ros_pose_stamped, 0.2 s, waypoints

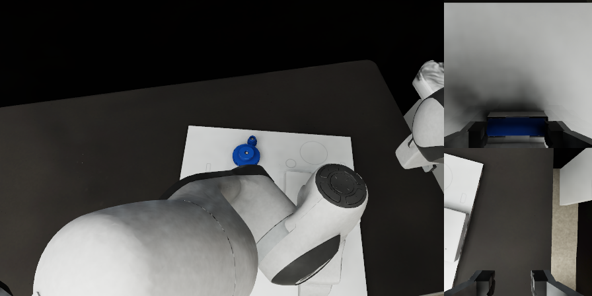R 421 -450 147, -1 0 -100, 0 -100 0, 30. L 339 -185 31, 0 0 -100, -96 27 0, 48. Camera 143 7 765, 53 -9 -85, -18 -98 0
right_pose: {position: {x: 0.4208, y: -0.4497, z: 0.1469}, orientation: {x: -1.000, y: -0.001, z: 0.004, w: 0.001}}
right_gripper: {position: 0.0305}
left_pose: {position: {x: 0.3393, y: -0.1848, z: 0.0312}, orientation: {x: 0.603, y: -0.798, z: -0.002, w: 0.001}}
left_gripper: {position: 0.0484}

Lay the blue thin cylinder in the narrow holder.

right_pose: {position: {x: 0.4207, y: -0.4497, z: 0.1469}, orientation: {x: -1.000, y: -0.001, z: 0.005, w: 0.002}}
right_gripper: {position: 0.0317}
left_pose: {position: {x: 0.3393, y: -0.1848, z: 0.0311}, orientation: {x: 0.603, y: -0.798, z: -0.002, w: 0.001}}
left_gripper: {position: 0.0105}
